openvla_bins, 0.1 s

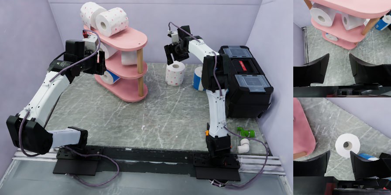R 152 -211 1246, -31 5 95, 90 -32 31, 64. L -219 -141 985, 27 -31 91, 95 21 -21, 63. Camera 884, 0 -72 -69

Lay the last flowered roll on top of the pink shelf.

128 128 128 128 128 128 188 128 128 128 128 128 128 188
